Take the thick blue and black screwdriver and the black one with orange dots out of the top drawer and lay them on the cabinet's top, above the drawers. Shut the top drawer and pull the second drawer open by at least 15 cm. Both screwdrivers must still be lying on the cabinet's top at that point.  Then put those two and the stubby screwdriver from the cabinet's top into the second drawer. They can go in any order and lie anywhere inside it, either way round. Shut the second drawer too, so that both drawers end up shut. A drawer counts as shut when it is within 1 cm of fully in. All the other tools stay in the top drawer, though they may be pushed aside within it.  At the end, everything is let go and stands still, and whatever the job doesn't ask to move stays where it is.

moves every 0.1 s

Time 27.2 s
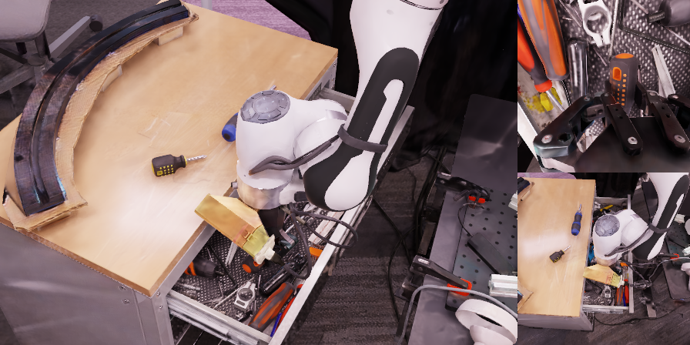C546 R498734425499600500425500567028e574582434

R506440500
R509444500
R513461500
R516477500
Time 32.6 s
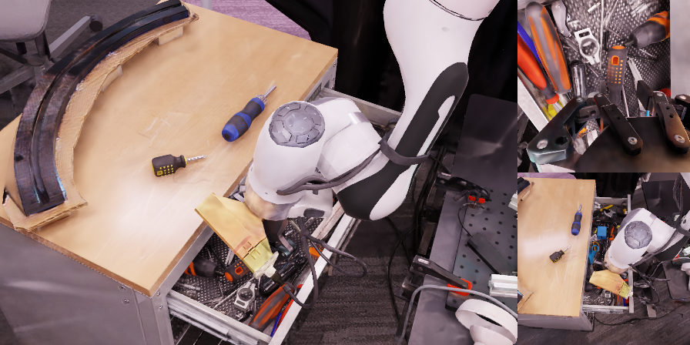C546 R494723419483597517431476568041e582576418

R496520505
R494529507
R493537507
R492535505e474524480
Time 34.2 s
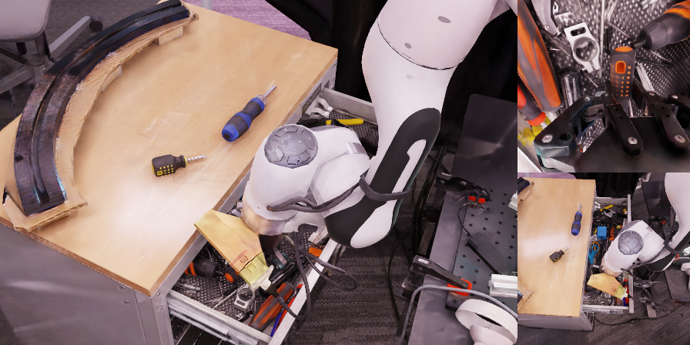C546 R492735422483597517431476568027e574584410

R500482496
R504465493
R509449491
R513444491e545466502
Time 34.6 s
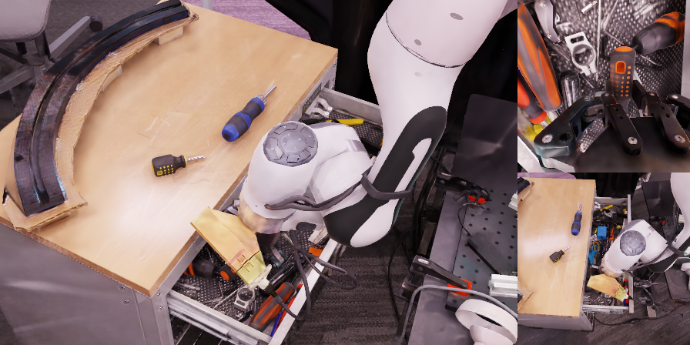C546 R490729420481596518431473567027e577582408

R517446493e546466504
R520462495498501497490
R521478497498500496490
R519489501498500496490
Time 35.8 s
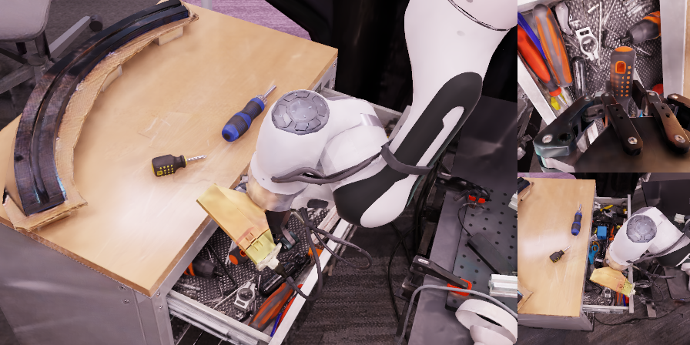C546 R495717418483597517431476568027e588574410

R499502500
R498502500
R498502500
R498502500
R498502500
R498502500
R498502500
R498502500
R494489499
R490476497
R481452494
R475431492
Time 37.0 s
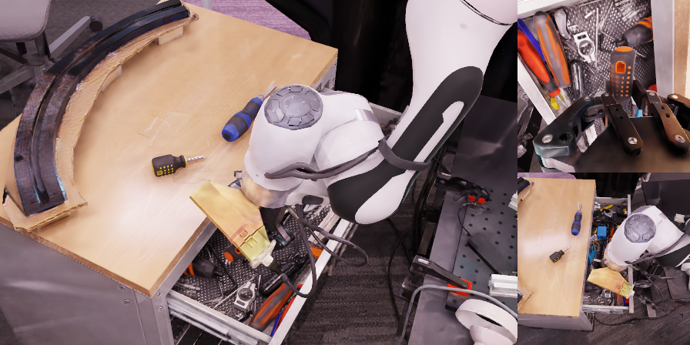C546 R492712417484597517431476568027e589573410

R459424491498496498490
R446426493496491495490
R431448496493486490490
R419470499491482487490
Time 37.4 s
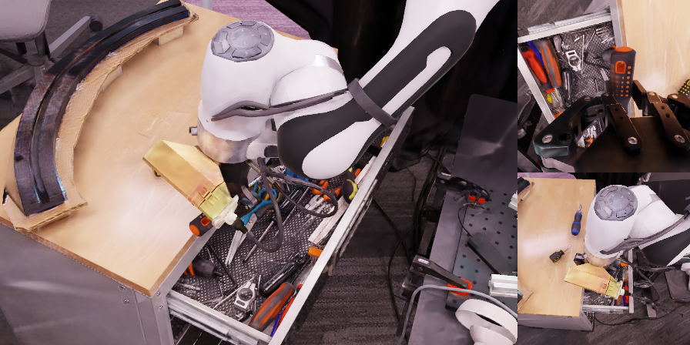C546 R478691414488599510424484563027e590572413

R418495501492481486490
R420515502493481486490
R436535502496487490490
R451546501499492494490
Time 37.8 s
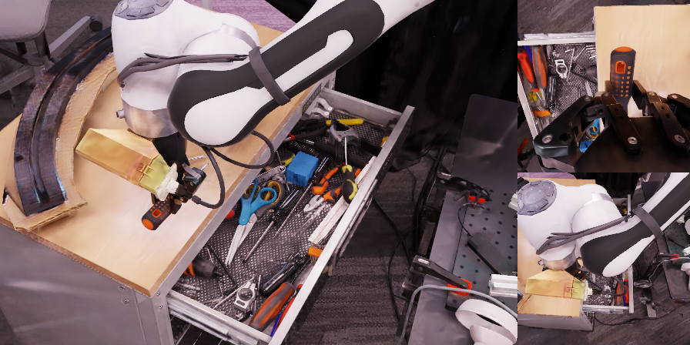C546 R460691415498600500413498549027e575583413

R468547501500496497490
R480542500
R487532501
R488524503
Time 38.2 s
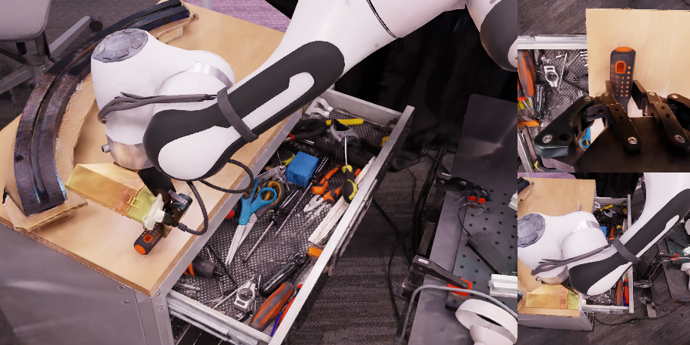C546 R457704414502600501412502547027e567591411

R488514505
R488508506
R489506506
R490506506
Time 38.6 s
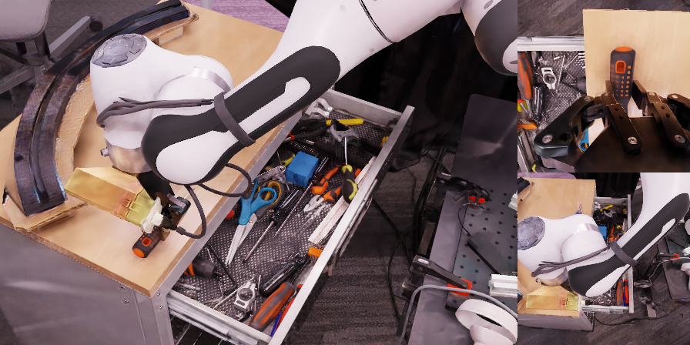C546 R455705415501600500412501547027e566593411

R491506505
R494506504
R497506503
R499506502
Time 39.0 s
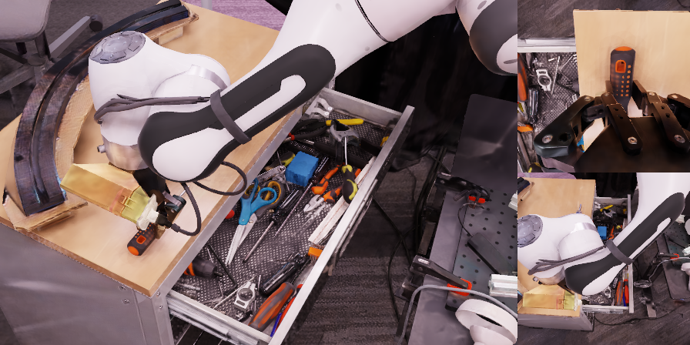C546 R454705416500600500412500547027e565593412

R500506501
R500506501
R500506501
R501505501
R501505501
R501505501
R501505501
R501505501
R501505501
R501505501501500500517
R501505501501500500517
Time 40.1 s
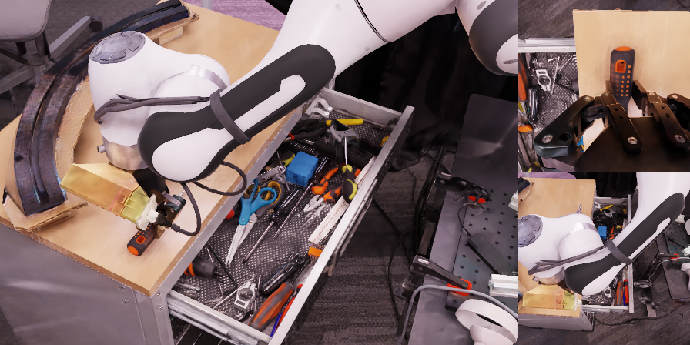C546 R453705416500600500412500547030e565593412

R501505501501500500517
R501503500501500500510
R502481499
R503460498
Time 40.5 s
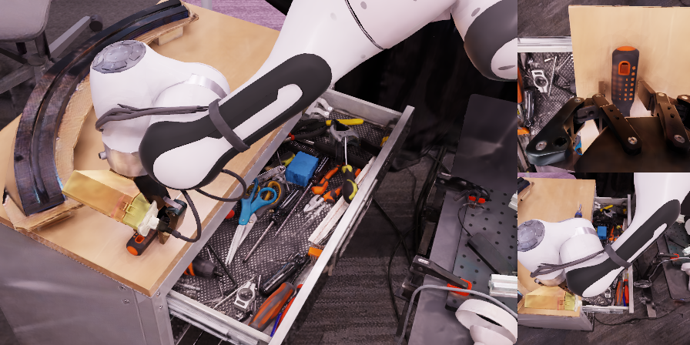C546 R453708416500600500412500547044e564595412

R500500500
R500500500
R504505501
R503502500
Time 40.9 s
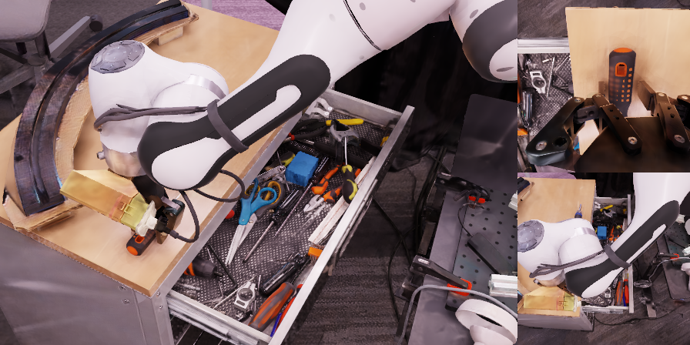C546 R452708416500600501412499547044e563595412

R502499500
R502499500
R516500494
R530500489
R555502479
R580504469
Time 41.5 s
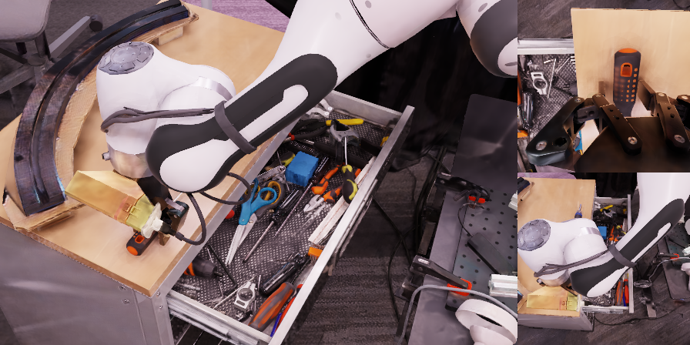C546 R455708414497600500412497547044e566592411

R590513476503492498500
R591523487506484498500
R579535509510474499500
R569545525513467498500
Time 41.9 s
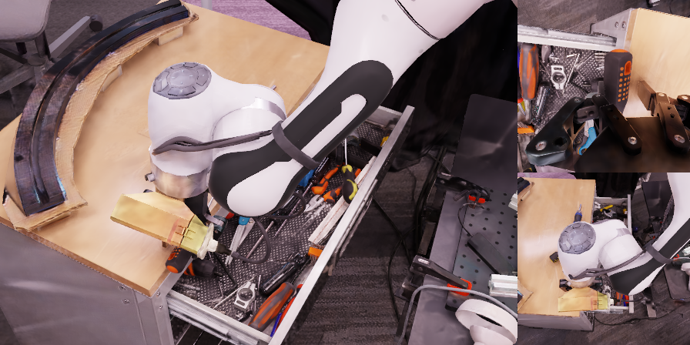C546 R466709409490599505406489533044e574584409

R566557536515462496500
R500500500500500500500
R500500500500500500500
R499496496499504498500
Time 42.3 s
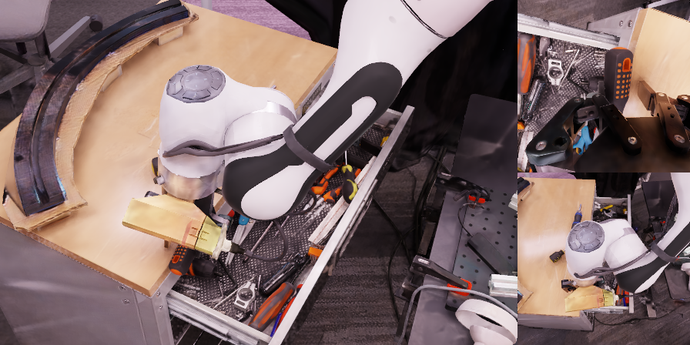C546 R467709409487599506404486526044e576583409

R499496496500502498500
R499496497
R499496497
R499496497
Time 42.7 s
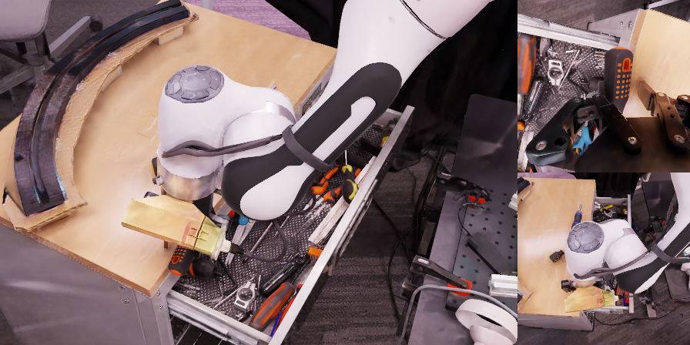C546 R466709409487599506404486526044e575583409

R499496498
R499496498500503499460
R499497498500502499460
R499496499500502500460
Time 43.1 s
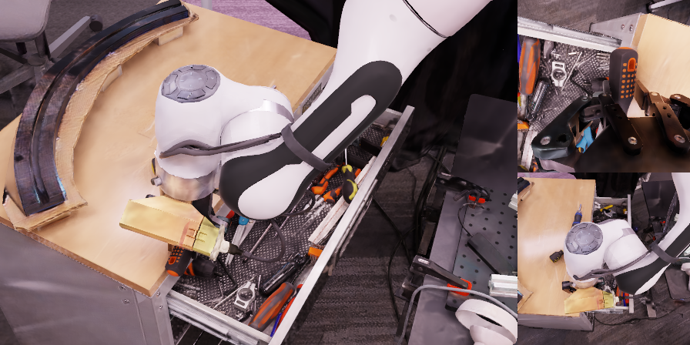C546 R467708408489599505404488527030e576583409

R498498502500502501468
R498498504500502501472
R498497504500502501472
R498497504500502501472
